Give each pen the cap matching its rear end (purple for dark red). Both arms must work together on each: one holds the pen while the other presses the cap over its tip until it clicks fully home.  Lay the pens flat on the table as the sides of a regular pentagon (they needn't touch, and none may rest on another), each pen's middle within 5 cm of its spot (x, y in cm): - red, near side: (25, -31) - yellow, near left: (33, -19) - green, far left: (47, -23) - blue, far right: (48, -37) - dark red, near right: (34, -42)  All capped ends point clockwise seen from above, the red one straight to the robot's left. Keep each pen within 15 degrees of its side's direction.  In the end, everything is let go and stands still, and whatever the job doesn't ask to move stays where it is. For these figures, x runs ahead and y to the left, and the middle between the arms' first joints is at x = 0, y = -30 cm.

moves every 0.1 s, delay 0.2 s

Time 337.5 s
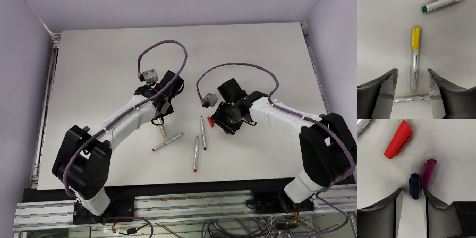C569 R552719330480597513553500585028 L484705339479587544592503539048

R502499497
R502499497
R502499497
R502499497
R502499497
R502499497
R502499498
R502499498
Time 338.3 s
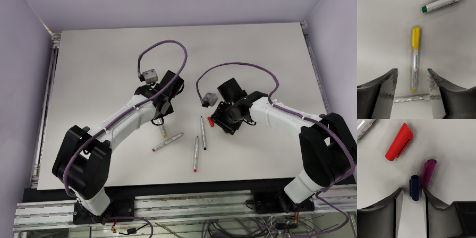C569 R552719330479597513553500585028 L484705339479587545592503539048

hold
hold
R501499499500500500472
R501499499500500500472
R501499499500500500482
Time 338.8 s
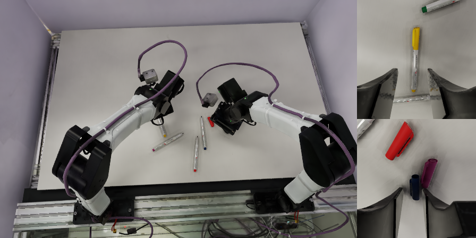C569 R552719330480597512553500585018 L484705339479587545592503539048

R500499500500500500487
R500499500500500500487
R500499500500500500487
hold
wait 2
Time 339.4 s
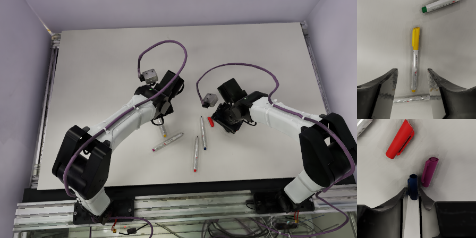C569 R552719329480597512553501585013 L484705339479587545592503539048

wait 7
R499496501
R499492501
R499478501
R499465502
R498459502502498501490
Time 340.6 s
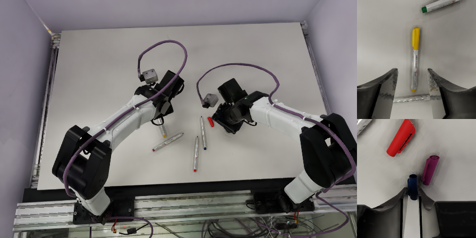C569 R553718329480597511553501585013 L484705339479587545592503539048

R499460499503497501490
R499472489509488500490
R497482483516480499490 L501500499
R494487478525470498490 L513501495495503499500
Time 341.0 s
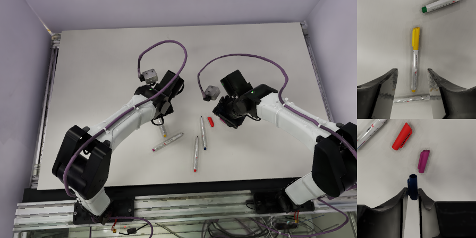C569 R551705330477596517552498585013 L484705339479587545592503539048

R493490479532465498490 L524502491492506498500
R491489487538463498490 L549503483483511497500
R489486493541462500490 L567506472475516495500
R487484496543461500490 L580508463468519495500
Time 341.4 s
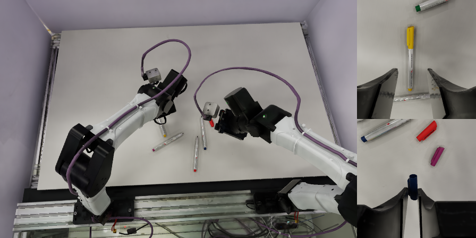C569 R549700319467590529523478595013 L490705340481588544594503535048

R486482496544461500490 L582510454463520495500
R484480495544461500490 L570510451463519497500
R483479494544461500490 L558509451464518498500
R483480495541464500490 L532511456471513500500
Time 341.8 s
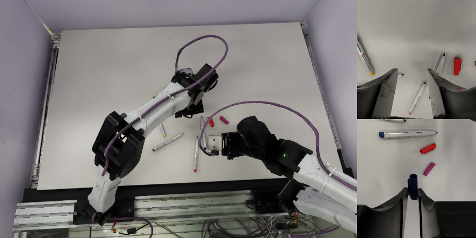C569 R547695312448573543489444582013 L520707337496597525599500515048

R484481494539467500490 L513511463476509502500
R484486496529474500490 L496512470483505503500
R486491497521481500490 L493510480488502502500
R488495501512488500490 L494507486491501501500
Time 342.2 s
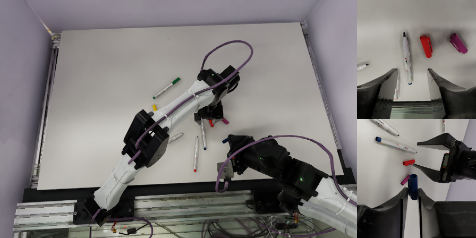C569 R545690308431555548470419550013 L530711330499600507600500504048

R491500502507493499490 L494507488492501501500
R493502503504496500490 L495505489493501501500
R495503503503498500490 L495505490494501501500
R496504504 L494505490494500501500
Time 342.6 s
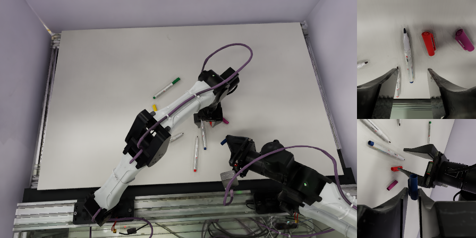C569 R543687307427550546466415540013 L530712329499600505600501503048

R497504503 L494505490494500501500
R498502503 L495504490494500501500
R498499502 L497502492495500500500
R499497501 L498500495496500500500
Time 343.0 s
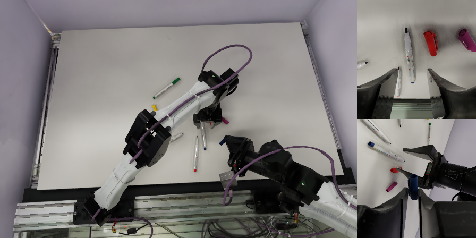C569 R542689307426550545465414538013 L529713328498600503600502503048

L497500496497500501500
L496500497
L497501498
L498501500
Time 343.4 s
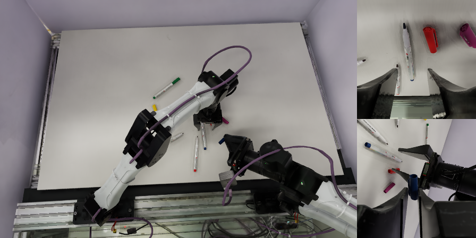C569 R541688308426549546466413537013 L530713326499600500600501503048

hold
hold
hold
L501499502
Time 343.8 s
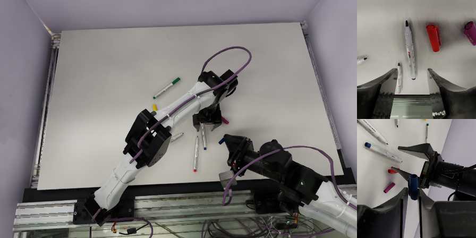C569 R541688308426549546466413537013 L529713326498600499600502503048

R501502500 L501498502
R501502500 L501498502
R501502500 L501498502
L501498502
L500505502501499499488
L498512502501497499488
L497518502501497499491
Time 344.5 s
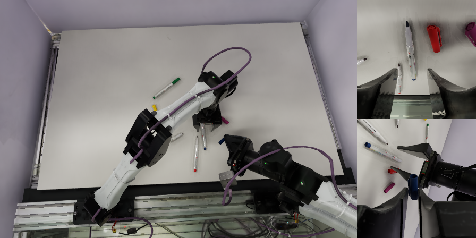C569 R541688308426549546466413537013 L529713326498600499600502502046

L497521502501497499500
L501513505502497497500
L504508506503497497500
L504503505503497497500
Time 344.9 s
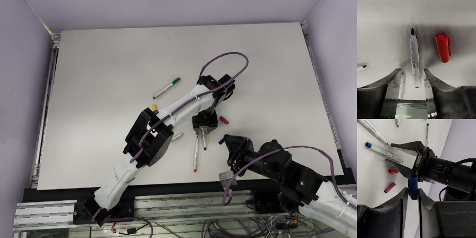C569 R542688308426549546466414537013 L527720325496600497600504503036

L503501504502498498500
L502501502501498498500
L501501502501498498500
L501501502501498498500
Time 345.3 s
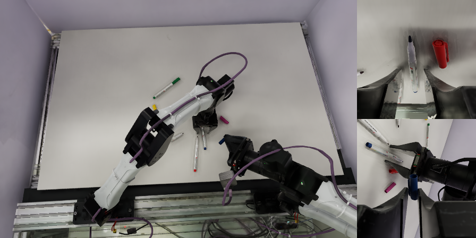C569 R542688308426549546466414538013 L528720325497600498600503503036

L501501502501498499500
hold
hold
hold
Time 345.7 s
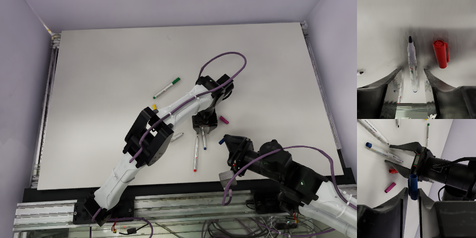C569 R542688308426549546466414538013 L528720325498600497600502504036

hold
hold
hold
L500500501501500500464
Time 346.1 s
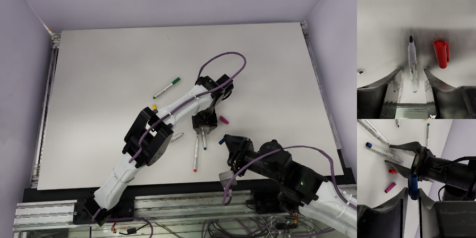C569 R542688308426549546466414538013 L528720325499600498600502505036

L500500501501500500464
L498500501501500501474
L497500499500500501492
L497500499500500501492
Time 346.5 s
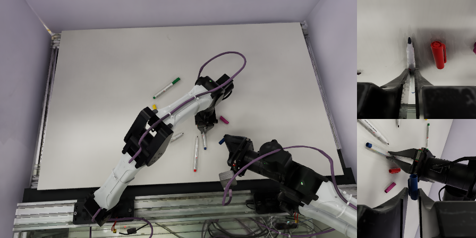C569 R542688308426549546466414538013 L529720326500600499600500506009

L497500499500500501492
L498496499
L498493500
L498479500
